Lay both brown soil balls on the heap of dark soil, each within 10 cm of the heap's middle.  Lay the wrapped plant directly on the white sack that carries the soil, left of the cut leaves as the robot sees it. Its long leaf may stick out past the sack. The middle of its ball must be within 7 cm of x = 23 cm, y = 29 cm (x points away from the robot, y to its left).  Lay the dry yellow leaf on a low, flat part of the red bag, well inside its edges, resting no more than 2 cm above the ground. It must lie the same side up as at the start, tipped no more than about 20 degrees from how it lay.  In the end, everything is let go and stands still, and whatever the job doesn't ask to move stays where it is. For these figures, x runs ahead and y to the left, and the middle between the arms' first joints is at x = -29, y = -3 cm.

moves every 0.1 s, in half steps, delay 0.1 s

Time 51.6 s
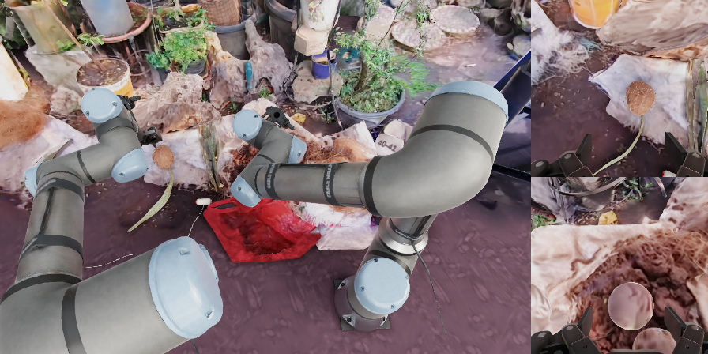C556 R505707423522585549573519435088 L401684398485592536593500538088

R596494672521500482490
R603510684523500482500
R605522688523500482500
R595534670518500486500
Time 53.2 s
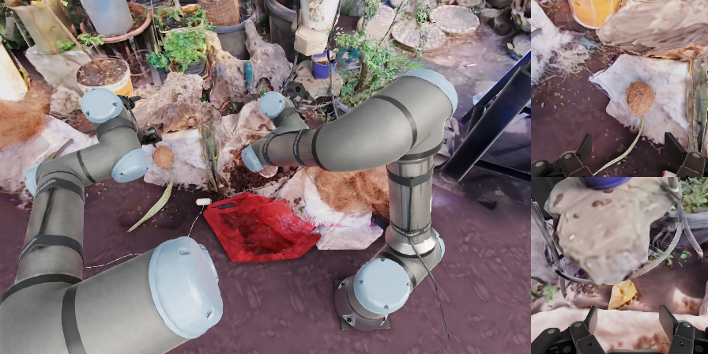C556 R527713465531573561576519438078 L401684398485592536593500538088

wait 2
R502508506
R505516511
R514538527498502501506
R519558540498502501506
R526570550498502501506
R529576557498500501506
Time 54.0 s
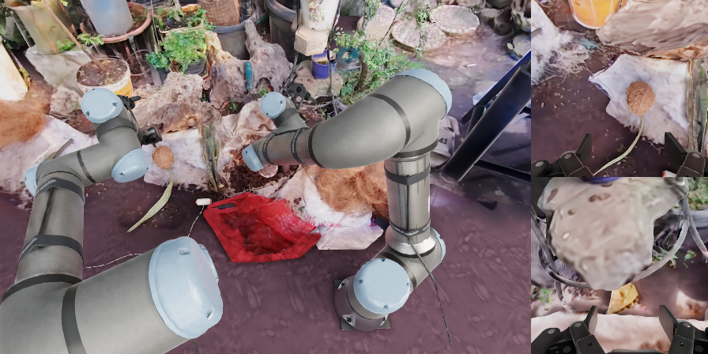C556 R529718468532573560575519437081 L401684398485592536593500538088

R530572555
R528564551
R524556546
R520550541
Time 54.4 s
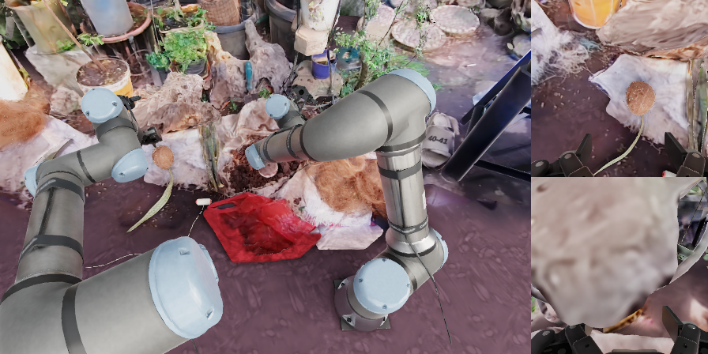C556 R533726475531574560576519437084 L401684398485592536593500538088

R514542533
R510538528
R506528519
R503518512
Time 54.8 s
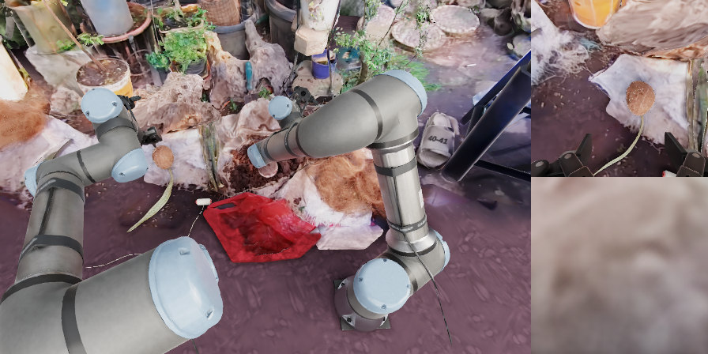C556 R534731479531574560576519437084 L401684398485592536593500538088

R502510506500500500460
R501506502500500500460
R500504500500500500460
hold
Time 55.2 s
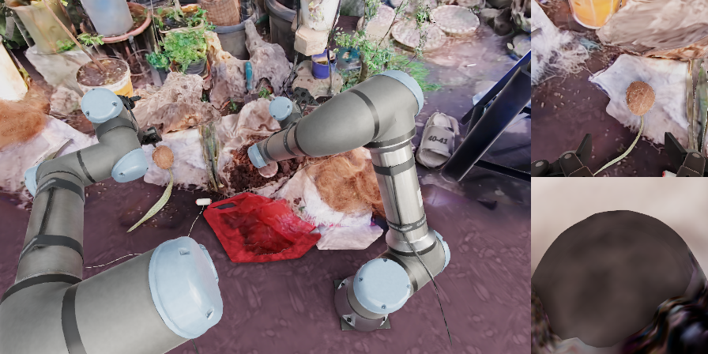C556 R535732480531574560576519437074 L401684398485592536593500538088

R500502500500500500460
R500500500500500500469
R500500500500500500484
R500500500500500500484
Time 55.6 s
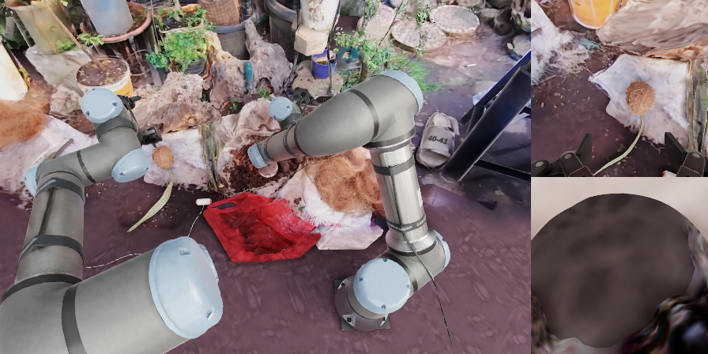C556 R535732480531574560576519437043 L401684398485592536593500538088

R504492494502500499460
R510484489504500498460
R521470478507500497460
R529458470509498496490
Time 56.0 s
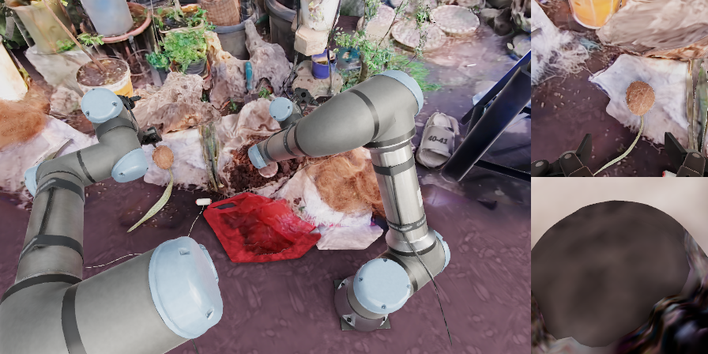C556 R536732479532573561576519437043 L401684398485592536593500538088

R534450462511498495490
R539444455513498494490
R537442445517498493490
R536440437518498492490
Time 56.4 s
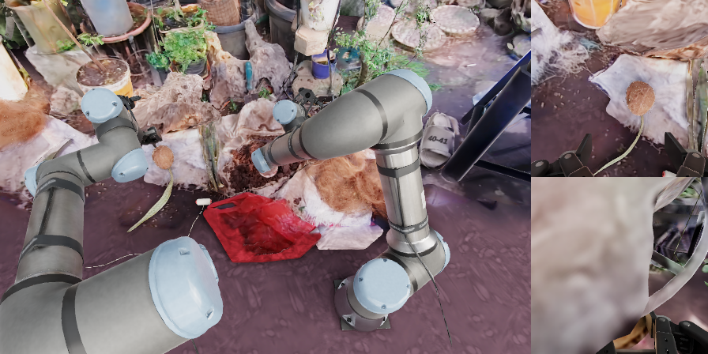C556 R540726475533569564576520439043 L401684398485592536593500538088

R532442423517498493490
R530442413515498494490
R527444397511498495490
R526444384507498497490
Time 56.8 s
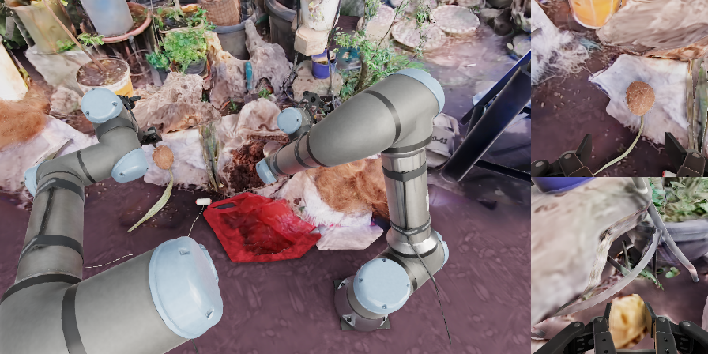C556 R544719465534564569578522441043 L401684398485592536593500538088

R521446362
R518446344
R502438332500498500490
R488432325500496500490
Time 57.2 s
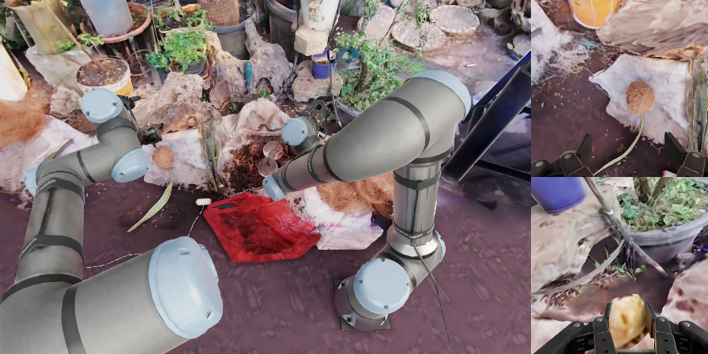C556 R546712448534562570578523442043 L401684398485592536593500538088

R464426320498492501490
R444422315498488501490
R426430312496484502490
R412436309496482502490
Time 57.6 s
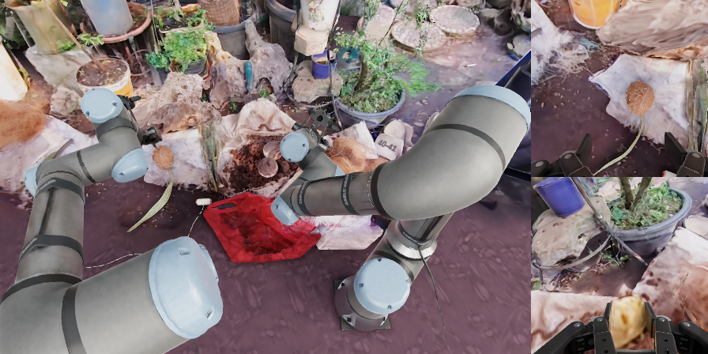C556 R540703427531563571580522445043 L401684398485592536593500538088

R404448306496480502490
R399456306496478502490
R397466305498478501490
R395474306498476501490
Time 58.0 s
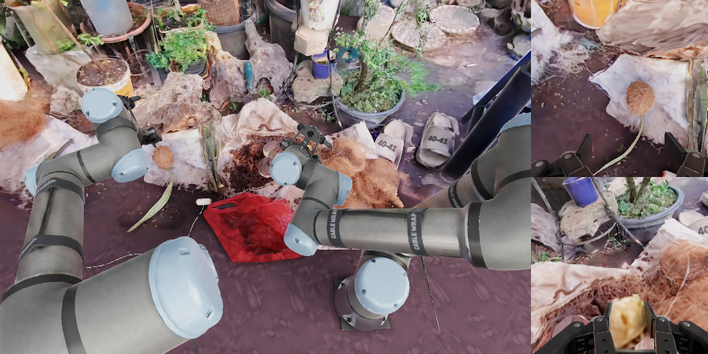C556 R527696403525565572584522451043 L401684398485592536593500538088

R394484304498478501490
R392492305498478501490
R392506305499478503490
R395520306499480503490
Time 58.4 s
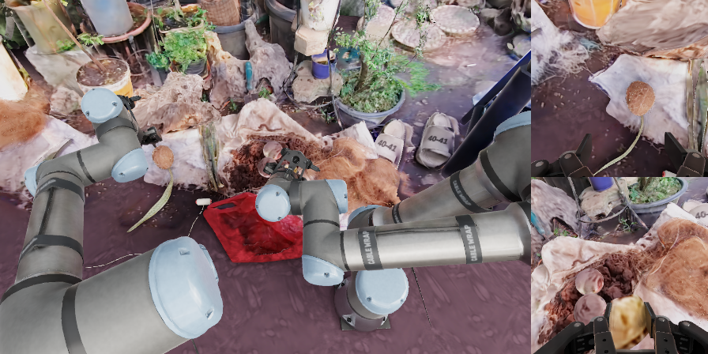C556 R514695380517566573589522459043 L401684398485592536593500538088

R402544313499482503490
R409566319499484503490
R430582347500488500490
R447592371500492500490
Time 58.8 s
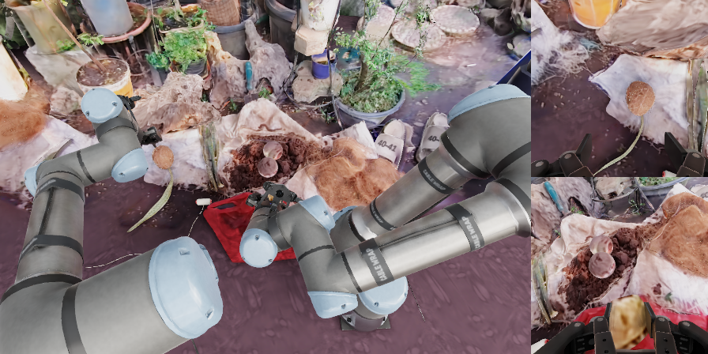C556 R501701358511566574591523466043 L401684398485592536593500538088

R466582406
R478568433
R487546460
R494528476
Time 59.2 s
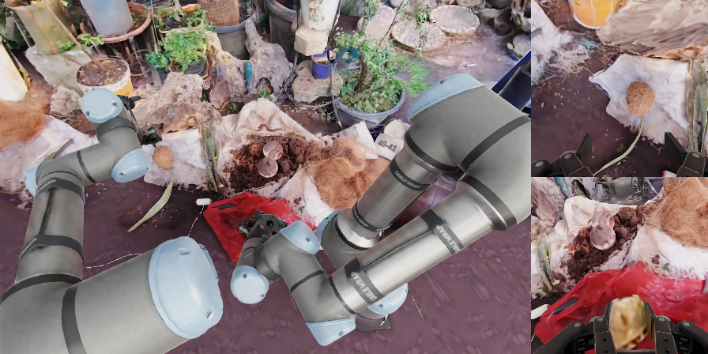C556 R497710347510566574592523468043 L401684398485592536593500538088

R497516488
R499508494
R501504497
hold
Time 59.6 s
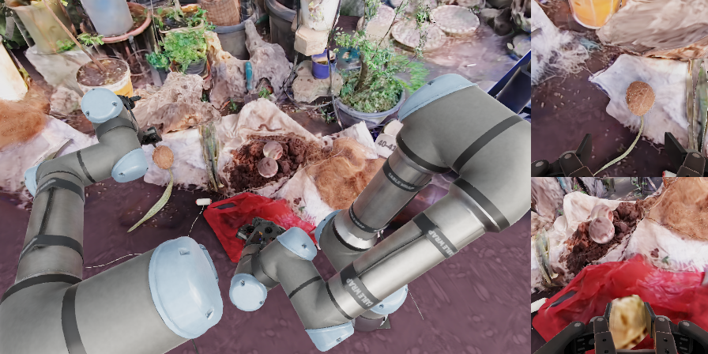C556 R496712345510566574592523468043 L401684398485592536593500538088

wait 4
R507506501
R515514500500498500490
R532530499500496500490
R549546497501494502490
R556554498501494502490
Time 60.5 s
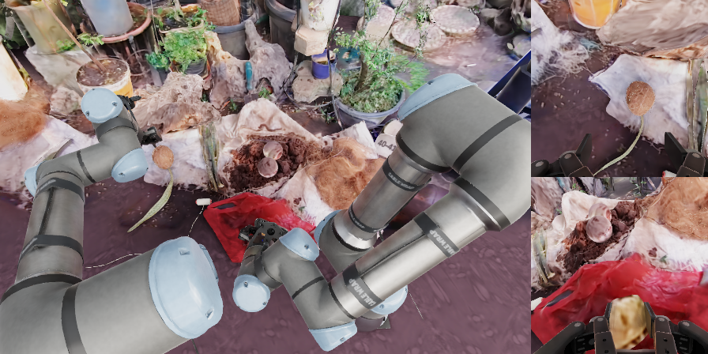C556 R499714345509566574592523469042 L401684398485592536593500538088

R558558497501492502490
R545554498
R532548499
R520542500
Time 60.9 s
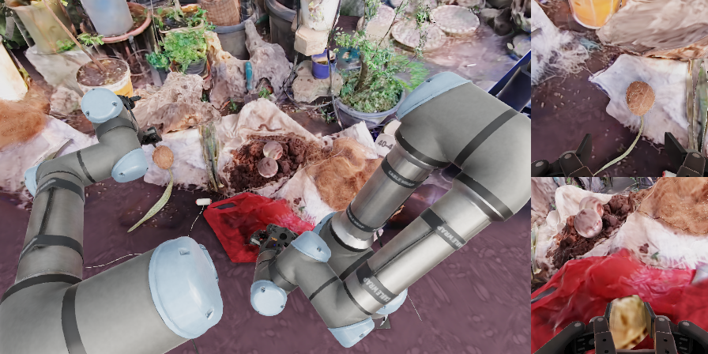C556 R506721345506566575593523471042 L401684398485592536593500538088

R511536500
R506526499
R503518501
R500510500
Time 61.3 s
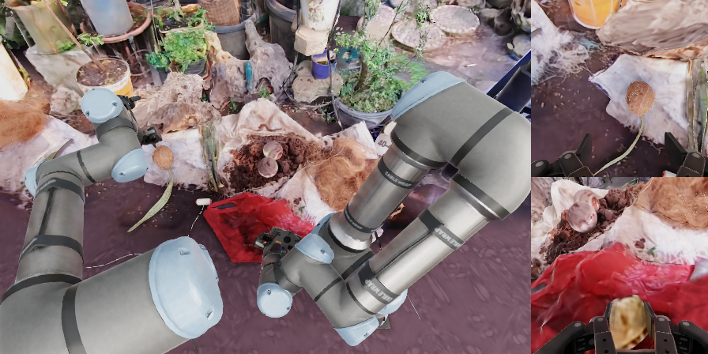C556 R507725345506566575593524472042 L401684398485592536593500538088

R500504500
hold
hold
R500500500499500498535
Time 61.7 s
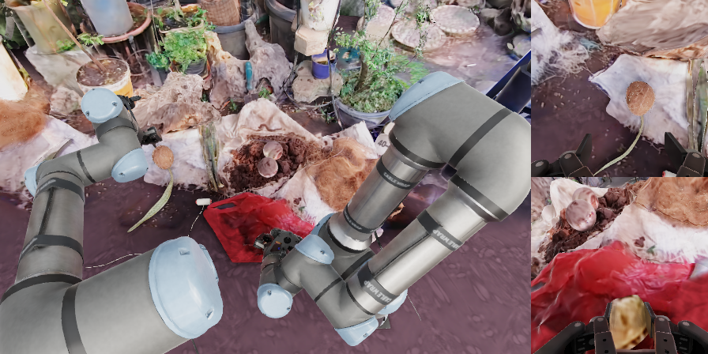C556 R507726345506566575593524472042 L401684398485592536593500538088

R500500500499500498535
R500500500500500500535
R500500500500500500535
R497488493500500500535
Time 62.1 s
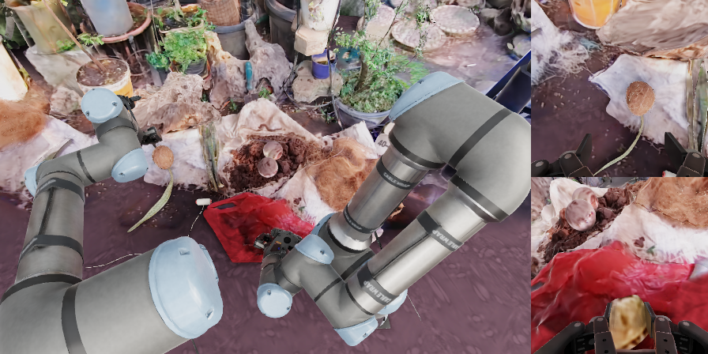C556 R507726345506566575593523472059 L401684398485592536593500538088

R497478488500500500519
R498446479
R499418472
R504376489
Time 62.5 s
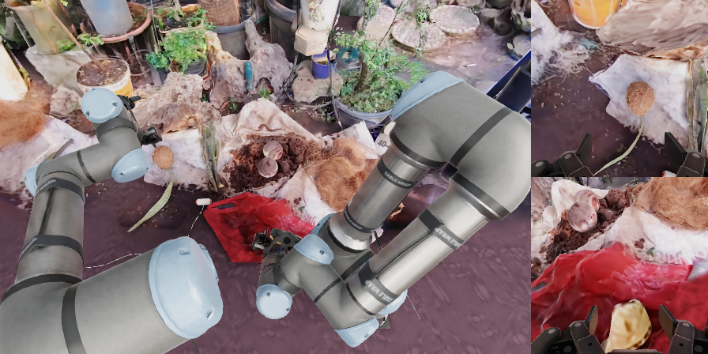C556 R507722343506566575593523472077 L401684398485592536593500538088

R508344509
R512334528
R514334538
R513364536
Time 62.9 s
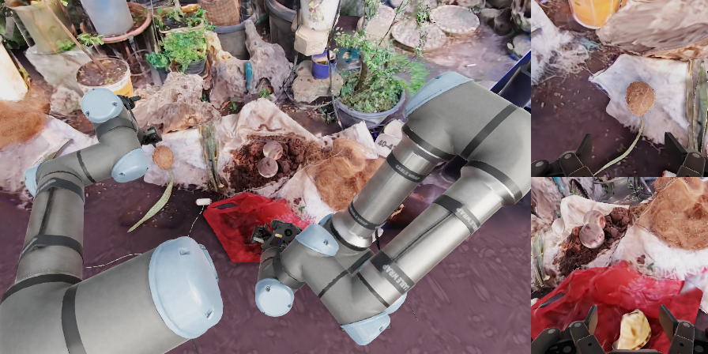C556 R507704344506566575593523472078 L401684398485592536593500538088

R511394530
R509430520
R506458513
R503478507
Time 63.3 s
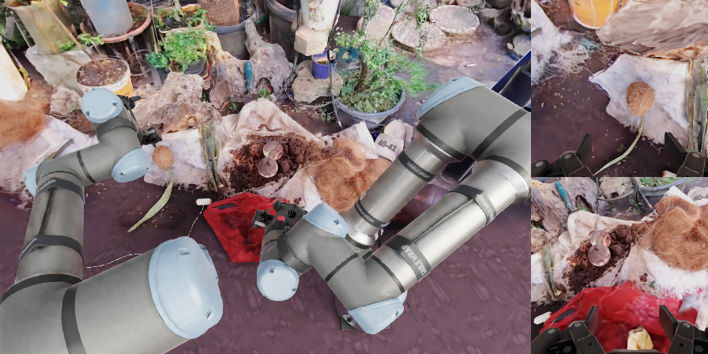C556 R509692347506566575593523472078 L401684398485592536593500538088

R502488504
R501494502
hold
hold
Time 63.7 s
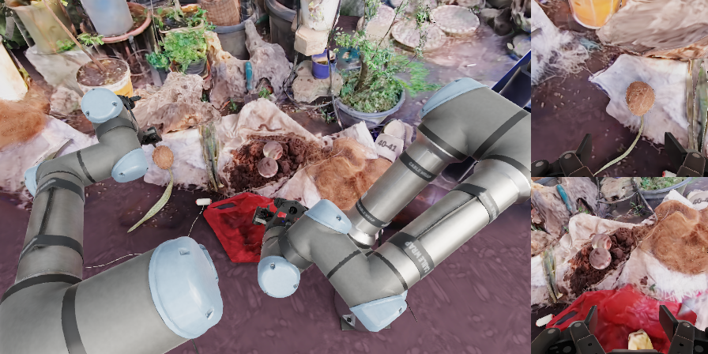C556 R509691347506566575593523472078 L401684398485592536593500538088

hold
hold
hold
hold
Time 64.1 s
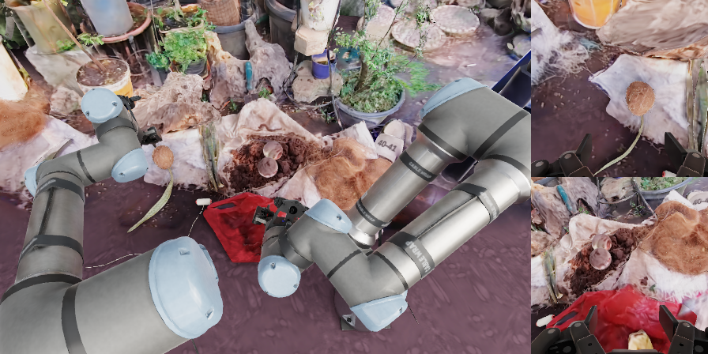C556 R509690347506566575593523472078 L401684398485592536593500538088

hold
hold
hold
hold
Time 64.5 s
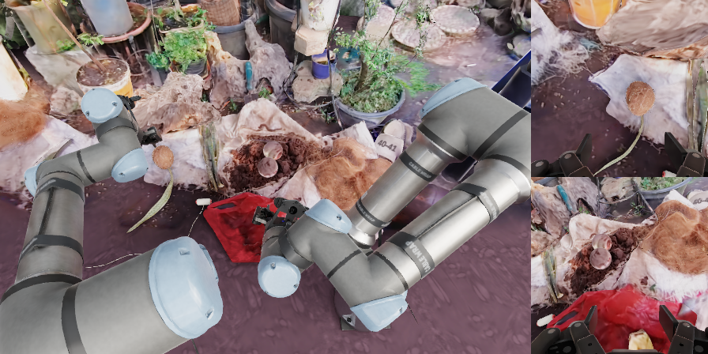C556 R509691347506566575593523472078 L401684398485592536593500538088

hold
hold
hold
hold
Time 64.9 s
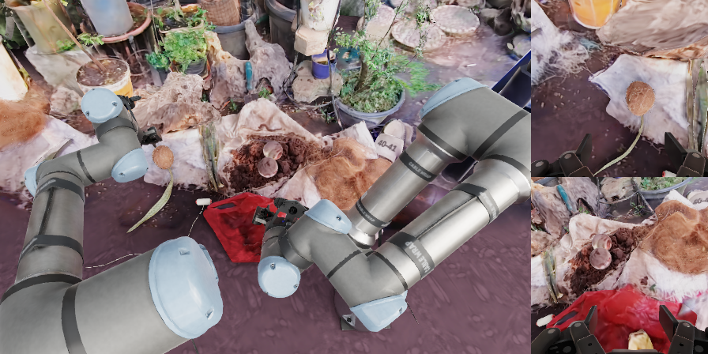C556 R509691347506566575593523472078 L401684398485592536593500538088

done
